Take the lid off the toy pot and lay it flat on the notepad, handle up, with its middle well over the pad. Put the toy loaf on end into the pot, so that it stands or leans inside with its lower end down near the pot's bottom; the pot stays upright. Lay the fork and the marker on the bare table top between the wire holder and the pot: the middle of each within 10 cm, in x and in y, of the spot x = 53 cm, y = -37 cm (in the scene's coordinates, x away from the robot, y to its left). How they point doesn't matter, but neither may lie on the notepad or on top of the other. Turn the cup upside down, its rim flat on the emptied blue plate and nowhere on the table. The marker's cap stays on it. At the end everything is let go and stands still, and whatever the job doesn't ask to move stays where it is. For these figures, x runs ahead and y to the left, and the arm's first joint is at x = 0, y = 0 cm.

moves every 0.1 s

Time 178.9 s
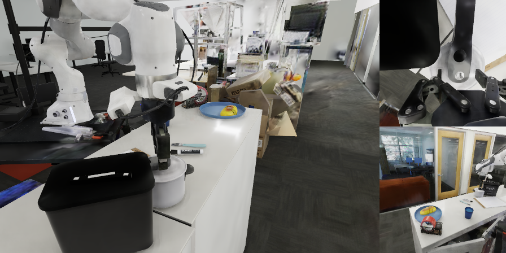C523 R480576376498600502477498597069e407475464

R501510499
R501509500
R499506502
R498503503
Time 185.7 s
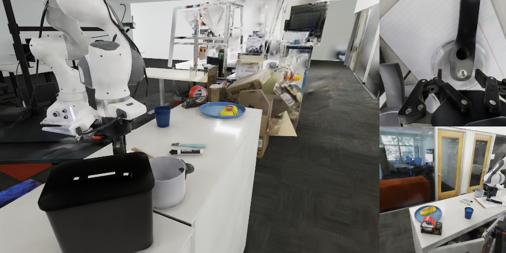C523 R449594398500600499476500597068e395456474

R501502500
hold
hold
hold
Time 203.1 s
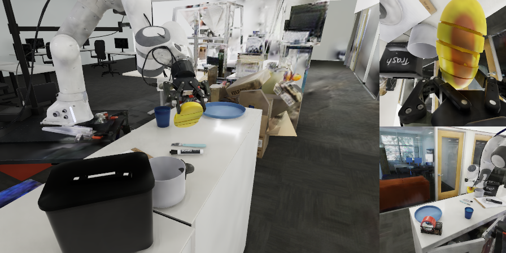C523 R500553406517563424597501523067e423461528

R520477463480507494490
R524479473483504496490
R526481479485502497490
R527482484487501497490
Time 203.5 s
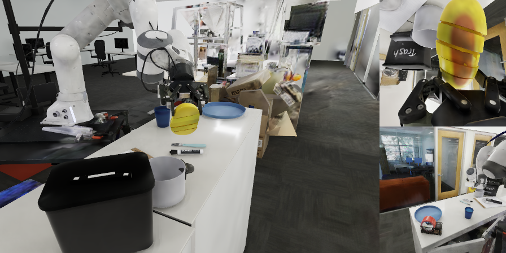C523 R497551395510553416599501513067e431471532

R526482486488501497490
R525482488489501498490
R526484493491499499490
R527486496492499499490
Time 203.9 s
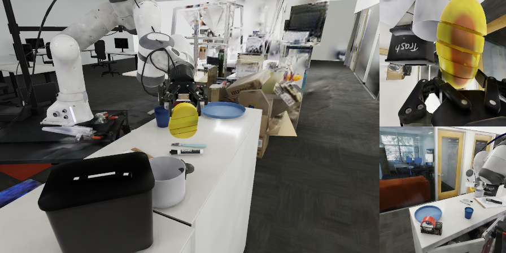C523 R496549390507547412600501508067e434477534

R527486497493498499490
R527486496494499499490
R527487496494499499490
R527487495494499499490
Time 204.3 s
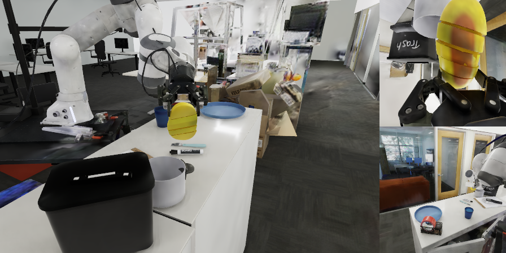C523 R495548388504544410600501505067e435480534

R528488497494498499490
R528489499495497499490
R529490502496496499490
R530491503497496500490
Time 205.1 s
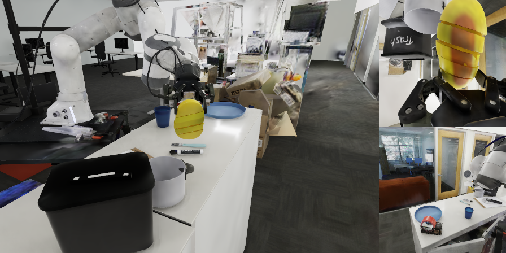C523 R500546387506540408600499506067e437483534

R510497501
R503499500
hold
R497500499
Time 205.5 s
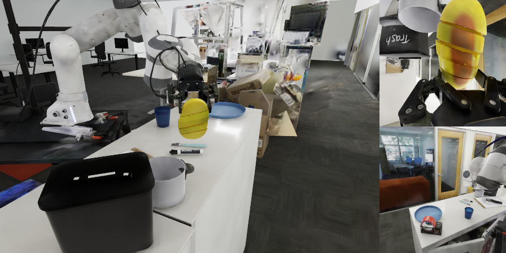C523 R503546388507539408600500507067e437484535

R498499500
hold
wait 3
R494500495500500500490
R488500488498501500490
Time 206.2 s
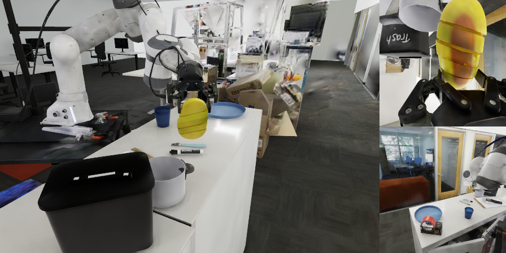C523 R502545387506539408600500507067e437485534

R480500477496502500490
R473502469494502500490
R471503464493502499490
R470504462492502498490
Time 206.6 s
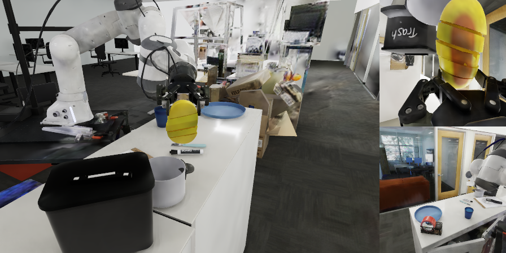C523 R494544378502535406600502503067e439488532

R471504462491502498490
R473504463491501498490
R476510467491501498490
R479515470491501498490
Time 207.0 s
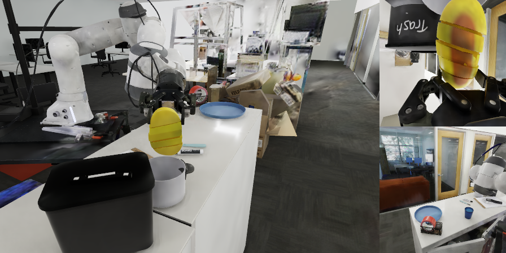C523 R484546368498529404600503499067e442498528

R488525479493500498490
R497532488495498498490
R504536493496498497490
R506539496497498497490
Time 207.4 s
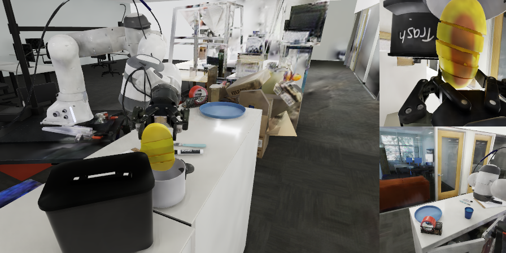C523 R481554364497525403600503498067e444509526

R507540497498498497490
R506537496499498497490
R504528496499498497490
R503523495499498497490
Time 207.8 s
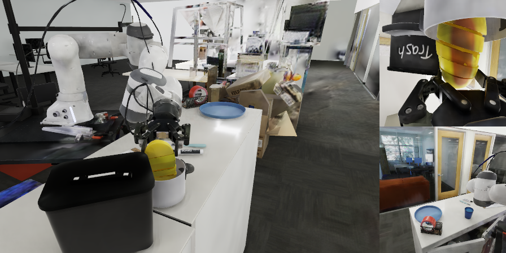C523 R481564364498524403600503498067e445517526

R503520495500498497490
R503517496500498497490
R503517497500498497490
R503516497500499497490
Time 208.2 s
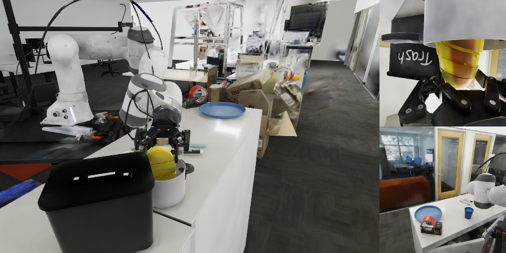C523 R481567364498524403600503499067e444521525

R503516497501499497490e500507493
R503514497501499497490e500505493
R502513496
R501513496
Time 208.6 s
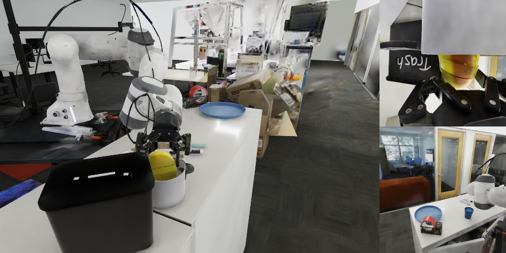C523 R482570364499524403600502499067e444522524

R501510497
R500507498
R500506498
R500506498
R500506498
R500506498
R500506498500499499517
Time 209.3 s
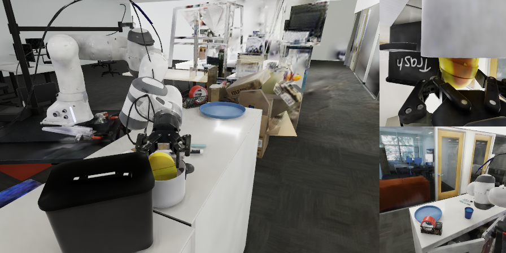C523 R482571363499524403600502499067e444522524

R500506498500499499517
R501506498500499499517
R501505499500499499511
R501502500
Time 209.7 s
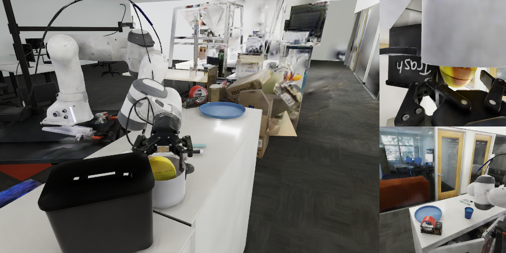C523 R482573363499524403600501499084e444523523

R501500500
R501498501
R501497501e501494499
R501496500e501493499
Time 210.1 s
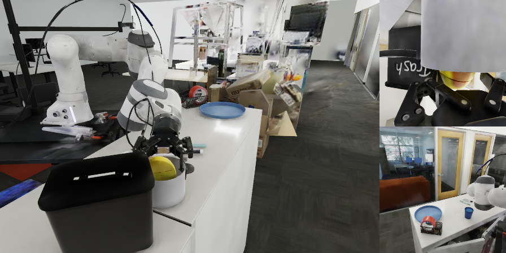C523 R482573363500524403600501500084e444524523

R500496500
R500496500
R500498500
hold
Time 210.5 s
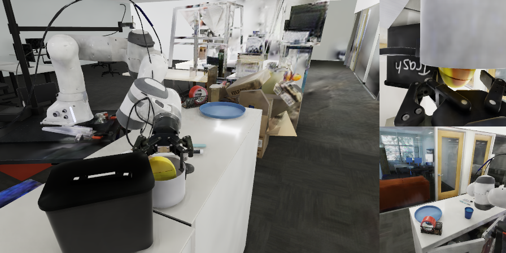C523 R482572363500523403600501500084e444524523

hold
hold
hold
hold
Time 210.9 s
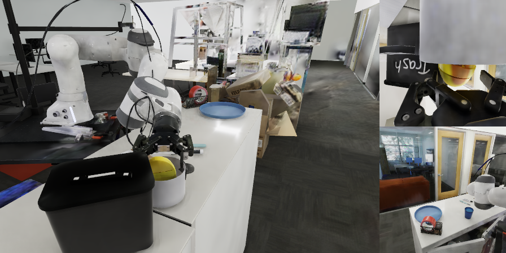C523 R482572363500524403600500500084e444523523

R499502501
R499503501
R499503501
R499502501
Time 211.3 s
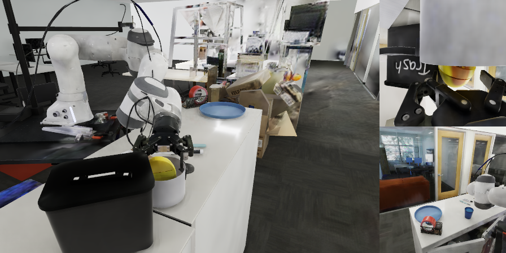C523 R482572363500524403600500500084e444522523

hold
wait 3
R499494508
R499489516
R499484529
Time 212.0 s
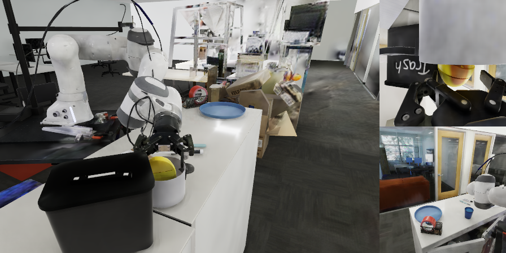C523 R483572364500524403600500500084e444521524

R497479540
R494479549501500501500
R490480553
R487482554502500502500
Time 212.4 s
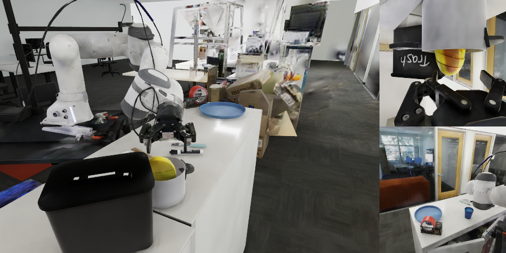C523 R484568376501525403600499501084e443516535

R485485554502500502500
R484487553503500502500
R483488552503500502500
R483489551504500501500
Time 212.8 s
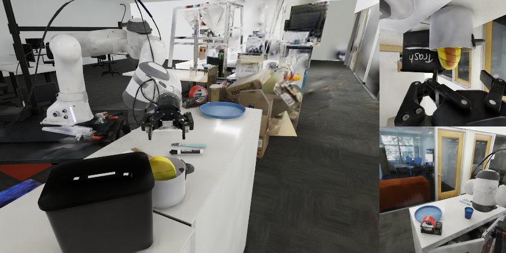C523 R483566391503528404600499503084e440511548

R483490551504500501500
R483491551504500502500
R483492551504500502500
R483492552504500502500
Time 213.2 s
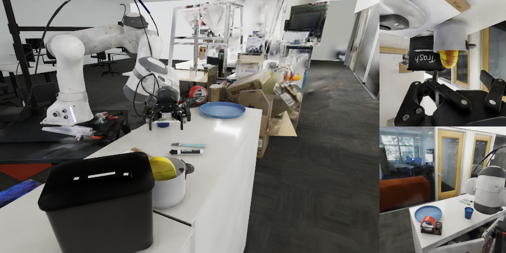C523 R482565406504531405600500504084e434504559

R483492551504500501500
R483491550504500501500
R483491550505500501500
R483491549505500501500
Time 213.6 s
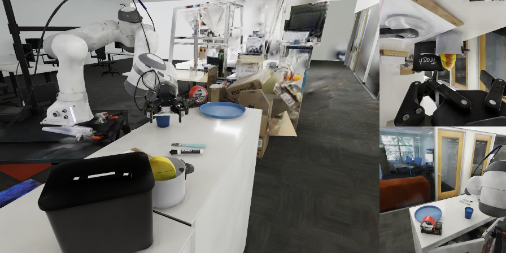C523 R480566421505535406600500506084e425497569

R484490548505500501500
R484489547504500501500
R484487546504500500500
R483487546504500500500
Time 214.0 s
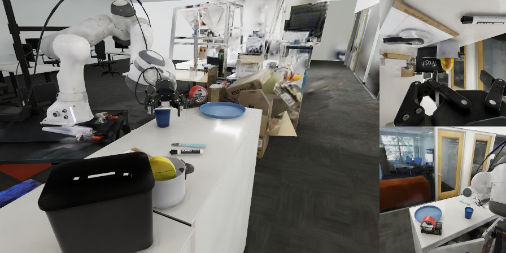C523 R479566436506538408600501507084e416489576

R483487545504500500500
R483487545505501500500
R484487544505501500500
R484488544505501499500e454469511
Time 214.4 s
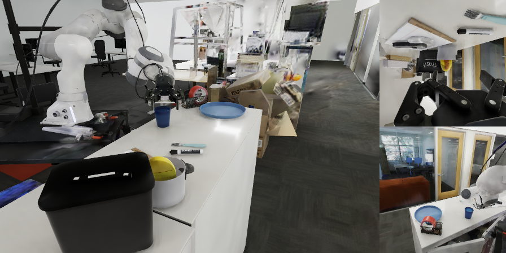C523 R477565451508541409600502509084e404481581

R484489544505501499500e454471509
R483490543505501499500
R484490543505501499500
R484491542506502499500
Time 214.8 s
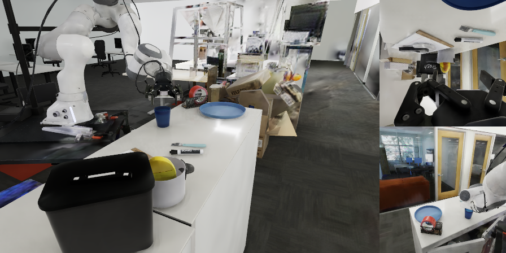C523 R475565466509544411599502511084e392474584

R485492542506502499500
R485493542506502499500
R486495542506502499500
R486497542506502499500
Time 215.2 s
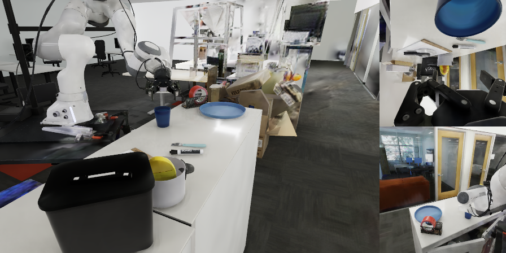C523 R473565481510548413599503513084e382468584

R487498541507502498500
R487500540507502498500
R488502540506502498500e471490497
R488506539506502498500e476493498
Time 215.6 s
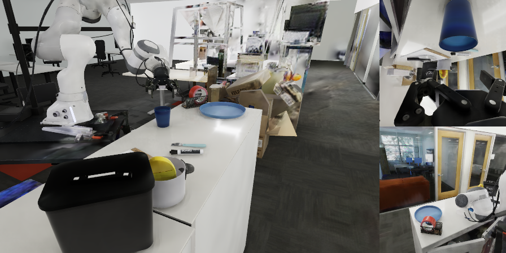C523 R471567495511552415599502514084e374464583

R490509536505502498500
R493507525504502498500
R495507519504503498500
R496507514503504497500
